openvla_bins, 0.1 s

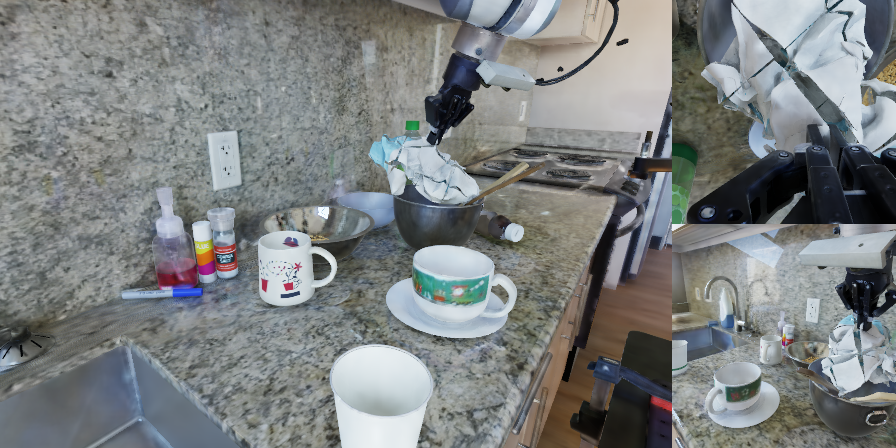R 208 -181 805, -27 79 54, -81 12 -58, 9. Camera 342, -1 -94 -33

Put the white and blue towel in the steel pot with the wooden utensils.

128 129 128 128 128 128 0
